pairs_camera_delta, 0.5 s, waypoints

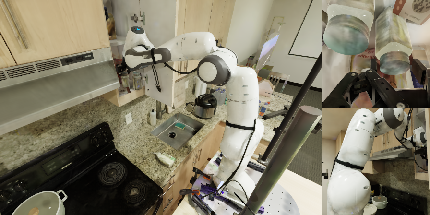R -248 -230 1043, -39 45 81, -73 39 -56, 57. Camera 1150, 0 -83 -56

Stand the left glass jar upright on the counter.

position x=+4 y=+1 z=-4 rotation rx=+0.0 ry=+0.2 rz=+0.7 grip=-51
